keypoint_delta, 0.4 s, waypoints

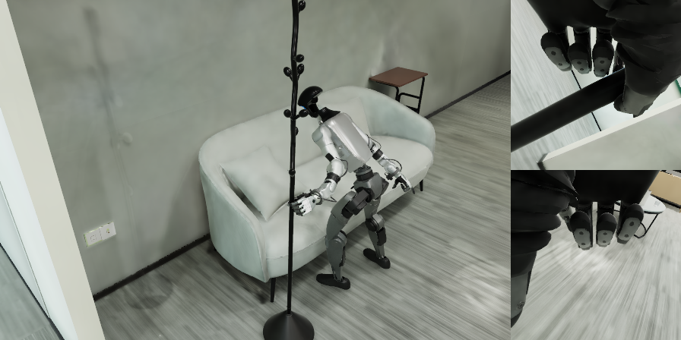R 784 1341 2081, -13 99 11, -86 -17 48, 91, tips -27 -51 133, -35 -166 122, -3 -86 83, 11 -90 81, 23 -97 75. L 114 1072 1594, -97 1 25, -25 1 -97, 10, tips 6 87 131, 7 112 133, 9 90 84, 21 93 81, 32 98 73. Camera 1915, -1 49 87, 100 3 0

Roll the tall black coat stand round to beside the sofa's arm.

R500500500l500500500 L479498515505500519501500498t500500500i500501500m500500500
